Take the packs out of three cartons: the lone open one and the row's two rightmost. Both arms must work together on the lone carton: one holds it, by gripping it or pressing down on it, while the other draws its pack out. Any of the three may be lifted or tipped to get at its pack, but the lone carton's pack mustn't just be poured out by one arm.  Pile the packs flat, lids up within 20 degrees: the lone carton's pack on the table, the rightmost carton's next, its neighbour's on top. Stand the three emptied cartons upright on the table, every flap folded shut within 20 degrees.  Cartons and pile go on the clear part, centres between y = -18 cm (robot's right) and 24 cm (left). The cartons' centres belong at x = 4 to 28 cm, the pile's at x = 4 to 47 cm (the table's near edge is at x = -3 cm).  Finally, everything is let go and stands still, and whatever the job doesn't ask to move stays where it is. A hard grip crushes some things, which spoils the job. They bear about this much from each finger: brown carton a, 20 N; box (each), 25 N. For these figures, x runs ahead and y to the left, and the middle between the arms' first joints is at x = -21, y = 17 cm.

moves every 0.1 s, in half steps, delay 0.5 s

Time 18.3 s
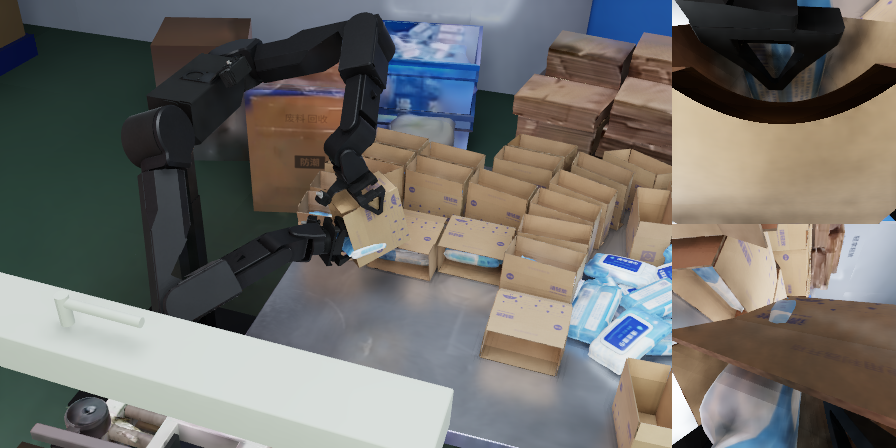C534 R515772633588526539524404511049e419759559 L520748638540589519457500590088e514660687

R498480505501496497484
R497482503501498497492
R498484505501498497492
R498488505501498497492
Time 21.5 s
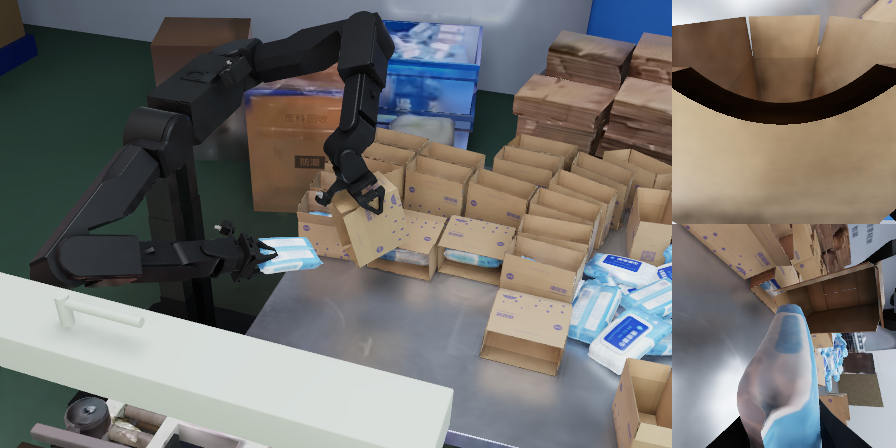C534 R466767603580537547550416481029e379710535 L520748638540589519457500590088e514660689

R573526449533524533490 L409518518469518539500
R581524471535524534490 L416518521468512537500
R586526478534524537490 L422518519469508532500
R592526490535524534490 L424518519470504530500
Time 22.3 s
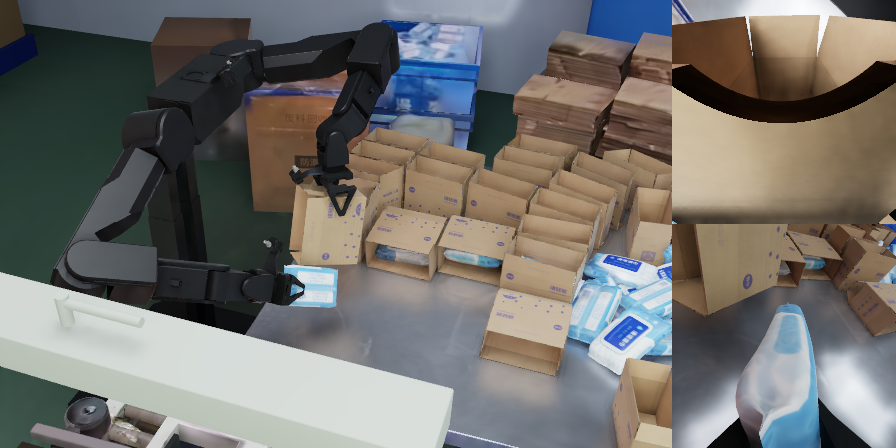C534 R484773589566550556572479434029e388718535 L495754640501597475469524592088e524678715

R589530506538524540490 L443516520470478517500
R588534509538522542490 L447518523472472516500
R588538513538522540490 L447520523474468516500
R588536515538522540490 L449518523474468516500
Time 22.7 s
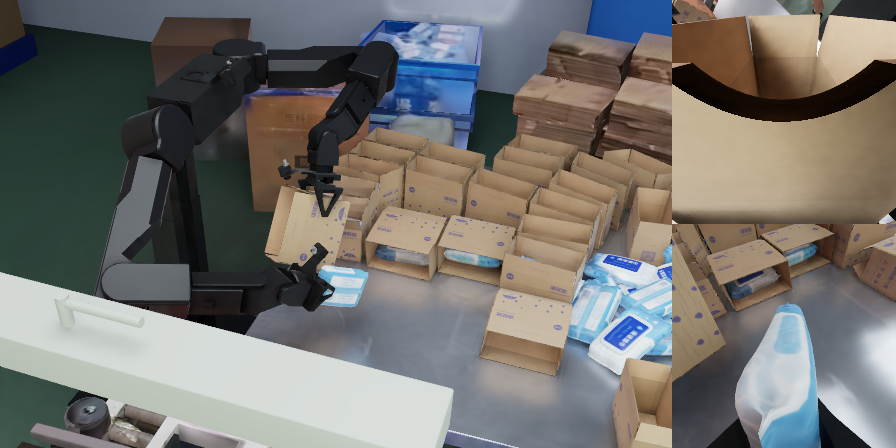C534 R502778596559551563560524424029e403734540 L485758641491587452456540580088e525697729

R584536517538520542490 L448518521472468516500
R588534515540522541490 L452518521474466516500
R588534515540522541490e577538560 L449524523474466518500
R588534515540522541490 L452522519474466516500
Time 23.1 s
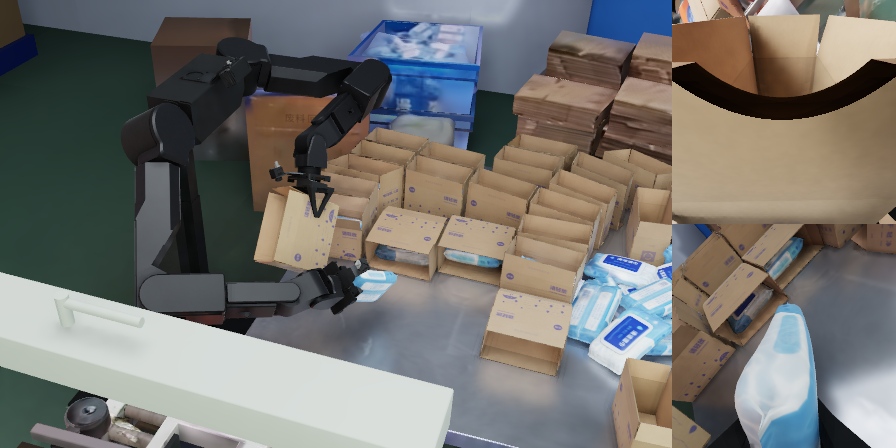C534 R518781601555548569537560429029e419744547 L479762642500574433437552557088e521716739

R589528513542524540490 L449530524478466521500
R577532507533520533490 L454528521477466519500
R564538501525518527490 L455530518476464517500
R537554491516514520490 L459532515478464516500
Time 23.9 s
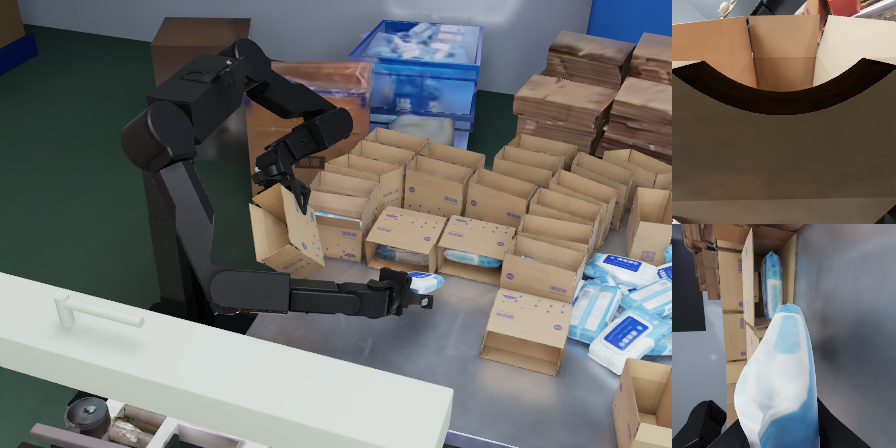C534 R546790614550535579485594468029e445754566 L468768647535541416416554491088e493757750

R499532492500504506490 L488522502502494506500
R497518492 L507502502
R497516492 L510500503
R497518492 L508500504
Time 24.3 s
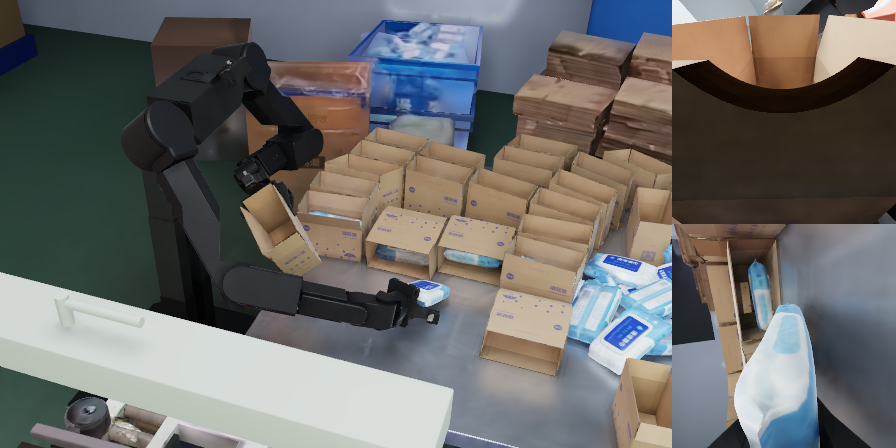C534 R547797613551534579483594471029e449755570 L462772649552530420418544464088e478769751

R497518492 L508500504
R498516494 L505498502
R496516495
R496514495
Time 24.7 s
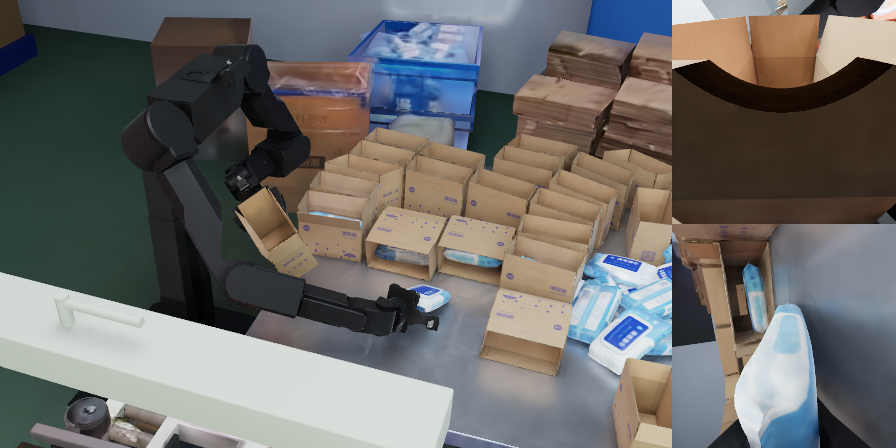C534 R548799612551534579482594471029e450755572 L460774649552531421418543463088e471773751

R496512495
R496512495
R495510493
R497508492
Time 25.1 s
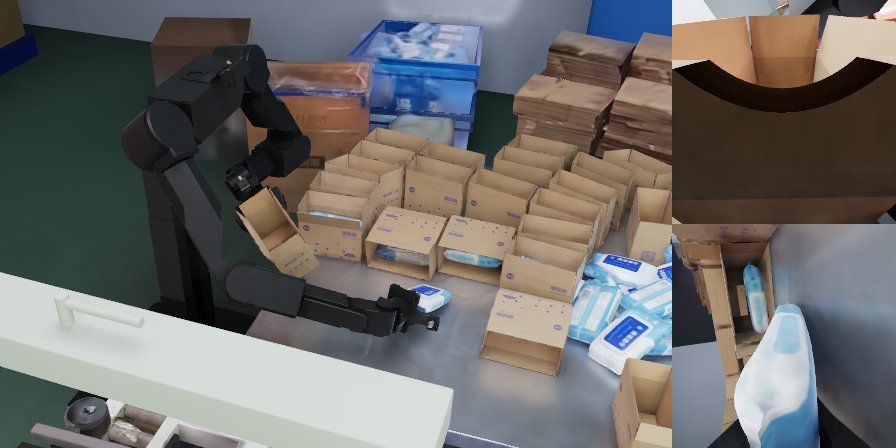C534 R548799612552533579482594472029e450755572 L460774649553531421418543462088e471773751

R498506494
R499504496
hold
hold
R501498502496500501490
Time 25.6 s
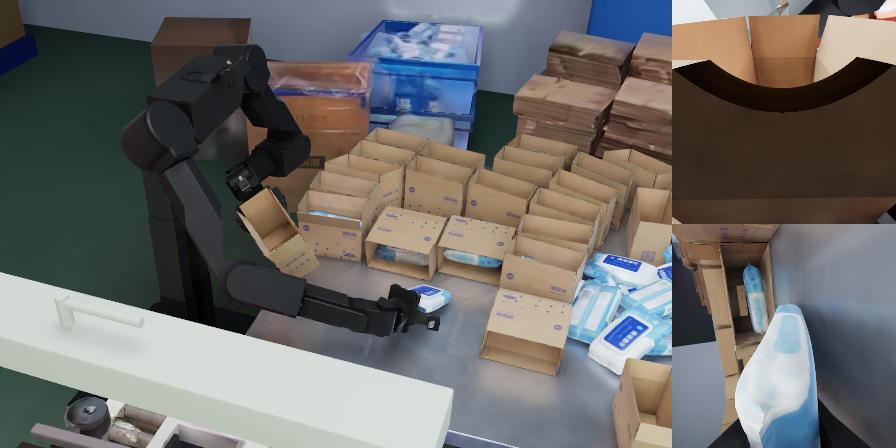C534 R548799612552534579482594472029e450755572 L461774649553532421418543462088e471773751

R501496504494500502490
R500490506494498502514
R499488509494496502506
R500480511494494500518
R505466515496496495513
R496474508487494500509
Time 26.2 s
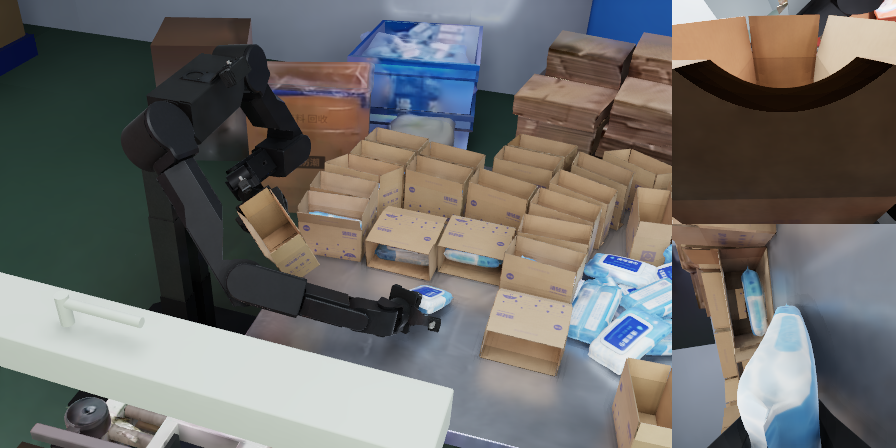C534 R549799611552537577479593470031e450755572 L461774649553532421418543462088e471773751

R490484495477492508500
R482482474484494502500
R481470464494494494500
R469482454498496494500
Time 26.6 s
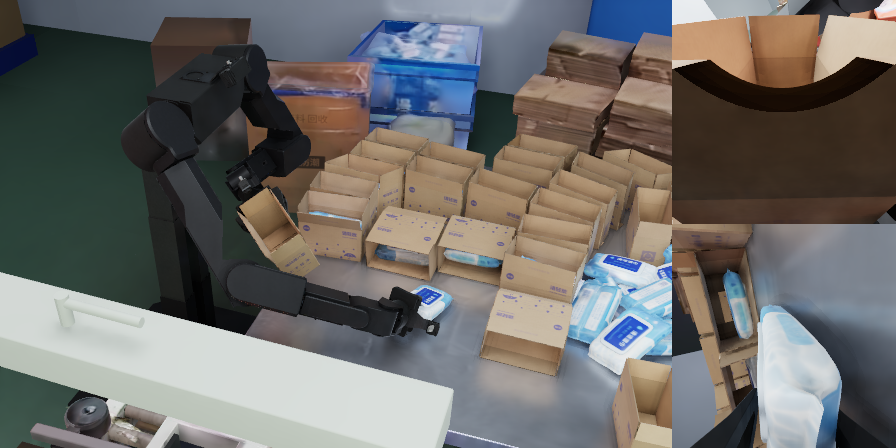C534 R548803611551543575473590466049e450754571 L461774649553532421418543462088e471773751

R467486455502496493500
R463468462499490490500
R459454462492488490500
R456416460481480483492 L502514463491496505500
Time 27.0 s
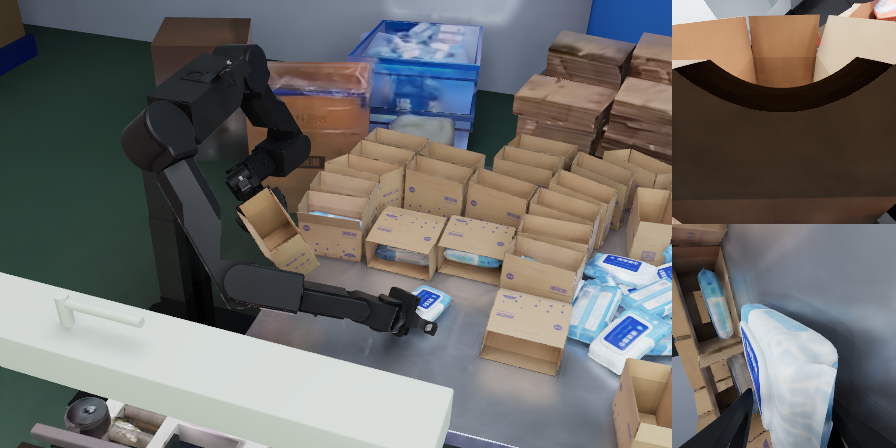C534 R544804603547555569467583455049e447752566 L461774649553532421418543462088e471773751

R454394466474472480492e443462442 L504526427485494512500
R442390474465464479484e439454441 L502538397484494510500
R440390481462464475485 L504540399484492510500
R426398477456460478484 L507546406486492509500
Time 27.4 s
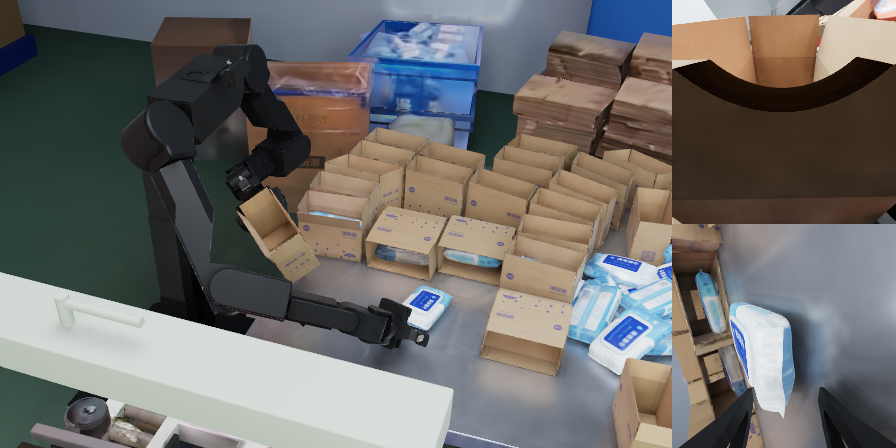C534 R537802593546557568470582451049e441749559 L461774649553531421418543462088e471774749

R422402477453458481486 L504546405488492508500
R421414480453458481486 L504544403488492508500
R418426485453456483489 L506542402486492509500
R412454480452458485493 L506544404486492509500
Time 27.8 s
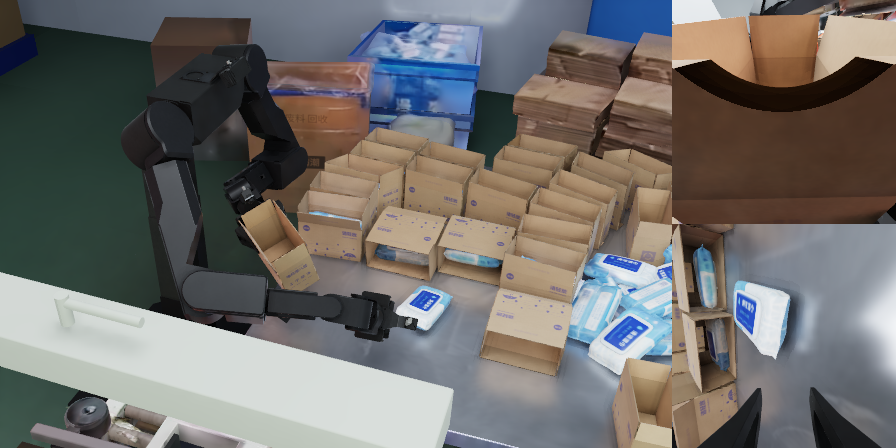C534 R526788582540570559487569428027e429740548 L462778634553527420416528453088e468779737

R412470478452458485500 L506546404487492511500
R407488478455458486500 L503548412489492510500
R407500478455460488500 L501548419491492510500
R435504498475474496500e449478495 L493556451498496507500
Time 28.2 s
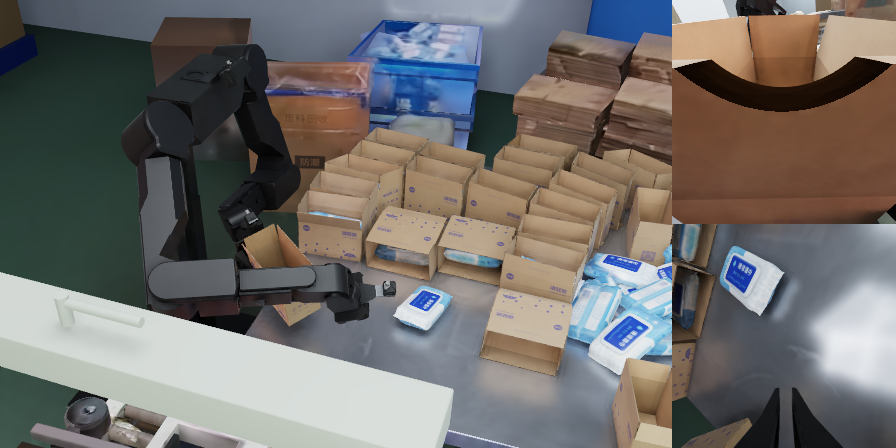C534 R511775572535584541512539409002e416727538 L463785615555521419417514447088e464783721

R466502525497486503500e478498499 L492558477
R499494539506492498500 L492544496
R500490536505492496500 L494530500505498502500
R499490532503490497500 L489514500501500504514
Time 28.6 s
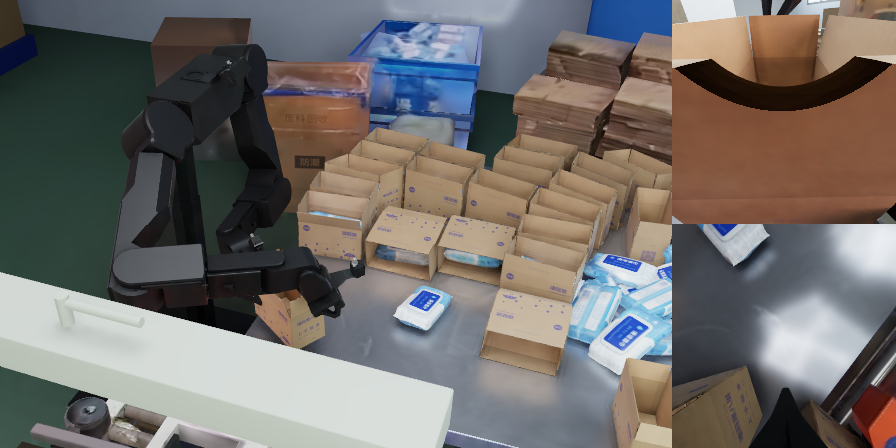C534 R494772559537592514538499408000e404717534 L465791597558515420419501441088e458784707

R499488528503492497500 L489512498501500504512
R500492519 L489510498503500501509
R500496513 L489510498
R499496509 L468508524
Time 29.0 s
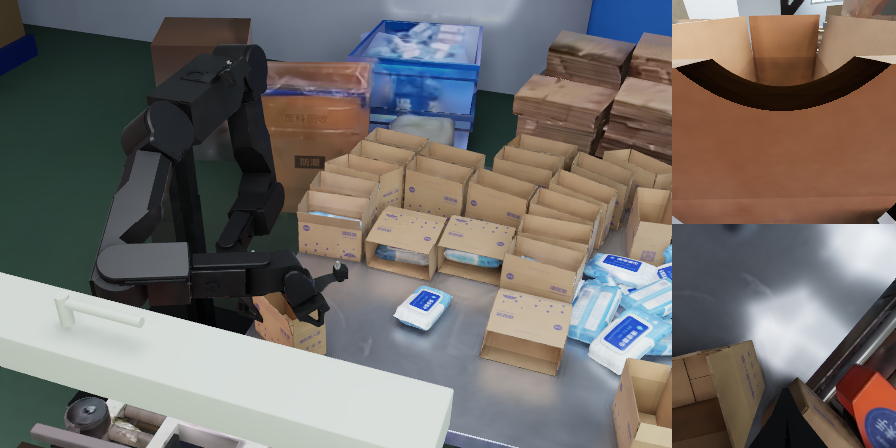C534 R491774560536592514539498408000e400715533 L466796595559516421420501441088e455785704

R500498506 L451502554
R499498504 L438504575
L440502581501504504500e488506568
L462494590506508506500e516498579
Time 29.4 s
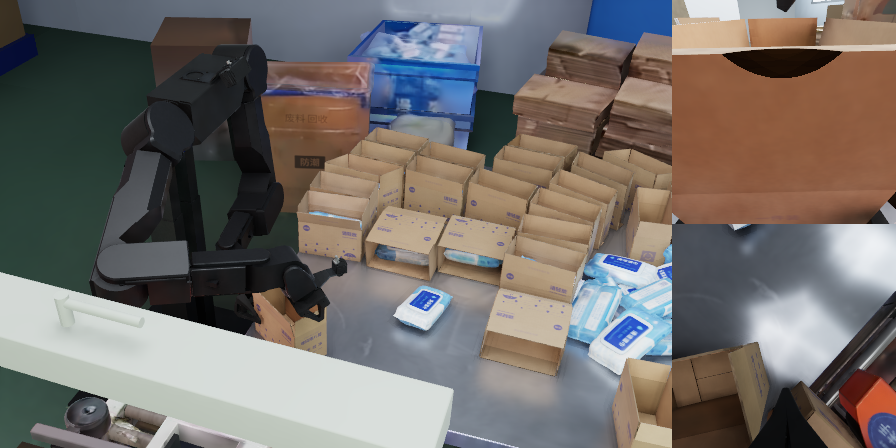C534 R491772562537592515542498409000e400715533 L465797595559517421420501440099e454785705

L478484599509512507500
L497482616512512509500
L495484618514514510500
L495478617512514511500
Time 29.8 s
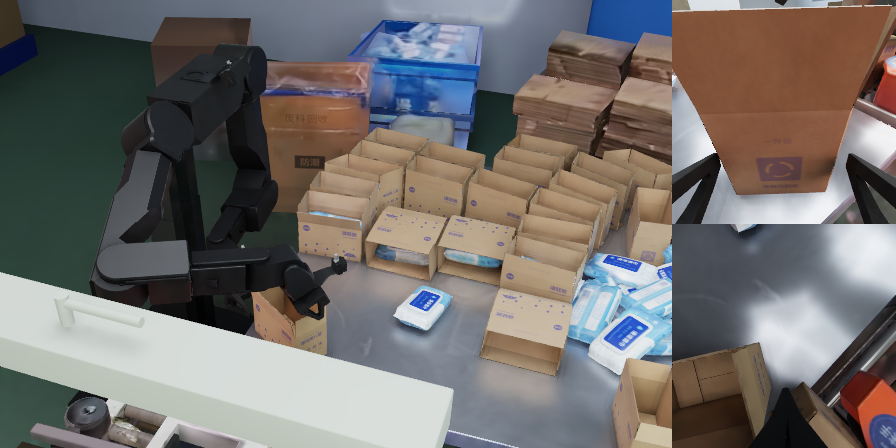C534 R491772563537592516543499409000e400715533 L455799609559520422420501440099e452786717

L496478614512512511500
L498478613512512509500
L498480613512510509500
L500484608509502507500
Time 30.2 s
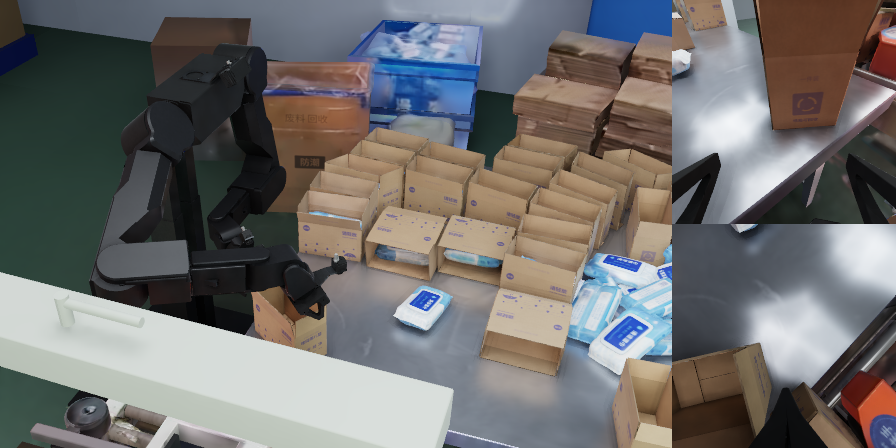C534 R491772563537592516543499410000e400715533 L454799632551533421415502447099e457782736

L498486601504494505500
L496488589498482501500
L499490581495474498500
L502490571490468491500
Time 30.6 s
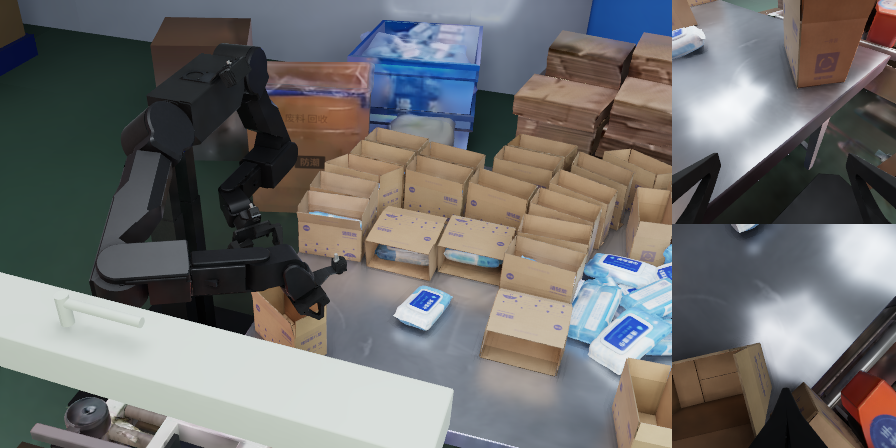C534 R491772563537592516543499410000e400715533 L455797654544543421412503452099e462774756

L512490568486462486500
L513498567488460485500
L510506569492460488500
L511502562490460489500
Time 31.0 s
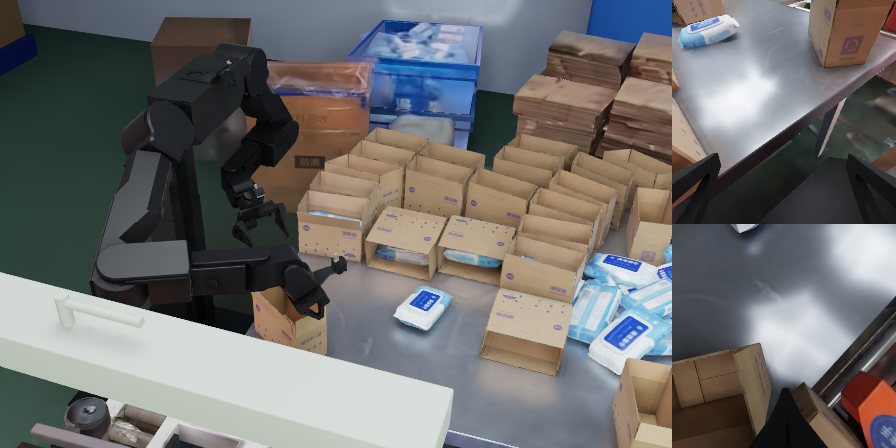C534 R491772563537592516543499410000e400715533 L456795670556539427420502440099e458768769

L514498557487460488500
L531510534492474490500e441492514
L545520512498486494500e477496506
L540512505500494494500
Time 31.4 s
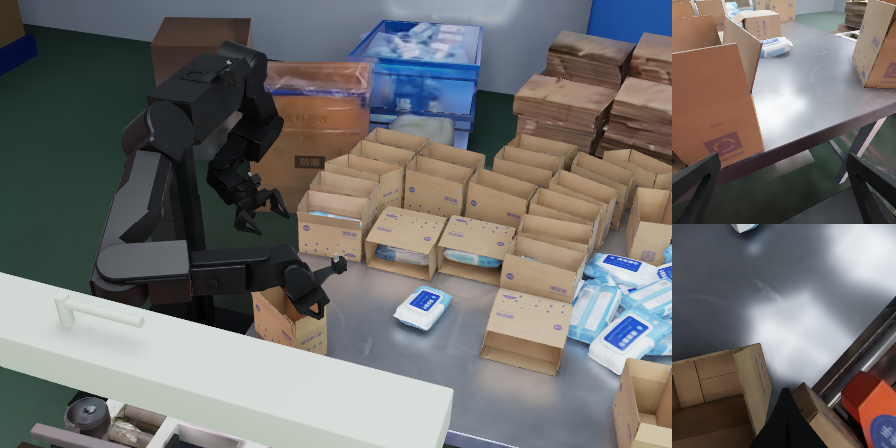C534 R491772563537592516543499410000e400715533 L459792684579525443441502419099e445766774

L519504500
L506500498
L504500501
L504502501
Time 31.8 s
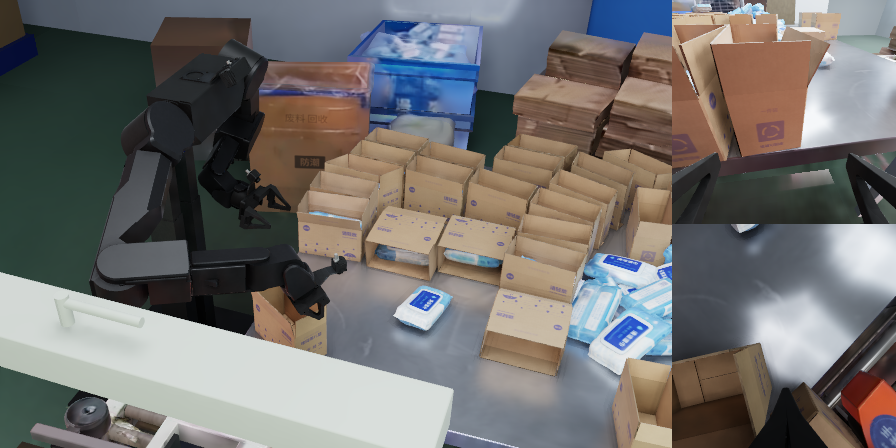C534 R491772563537592516543499410000e400715533 L464794690588518456455499411099e437765776

L504502501
L504502501
hold
hold
